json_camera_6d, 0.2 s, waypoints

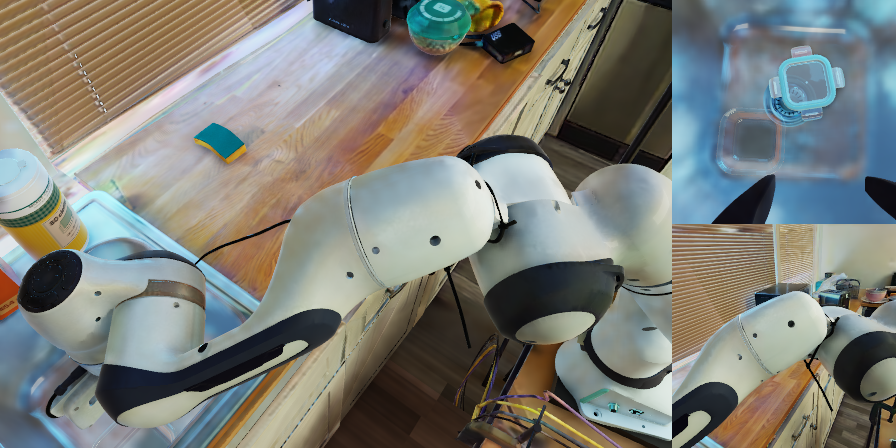R -280 242 756, 1 57 82, 59 -67 46, 84. Camera 984, 0 -57 -82
{"arm": {"position": [-0.280, 0.242, 0.756], "rotation": [-0.811, -0.474, 0.343, 0.585, -0.670, 0.456], "gripper": 0.084}}

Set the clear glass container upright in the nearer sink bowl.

{"arm": {"position": [-0.285, 0.248, 0.757], "rotation": [-0.798, -0.496, 0.341, 0.602, -0.658, 0.451], "gripper": 0.085}}
